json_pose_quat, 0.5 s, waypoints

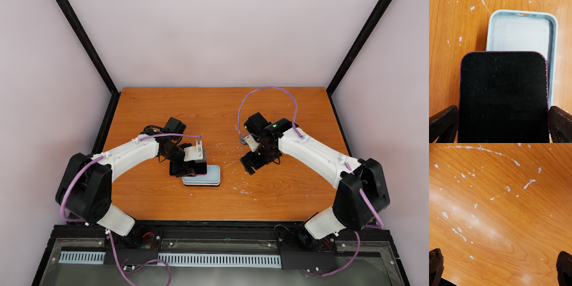R 249 -141 119, 10 7 -99, 56 -83 -1, 87. L 255 106 81, 3 -45 -89, -100 -9 1, 71. Camera -115 2 857, 52 2 -85, 1 -100 -2
{"right": {"position": [0.249, -0.141, 0.119], "rotation": [0.021, -0.955, -0.290, -0.059], "gripper": 0.087}, "left": {"position": [0.255, 0.106, 0.081], "rotation": [0.161, 0.720, -0.654, 0.168], "gripper": 0.071}}

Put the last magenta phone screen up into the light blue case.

{"right": {"rotation": [0.020, -0.955, -0.290, -0.058], "gripper": 0.089}, "left": {"position": [0.241, 0.085, 0.080], "rotation": [0.190, 0.686, -0.681, 0.172], "gripper": 0.060}}
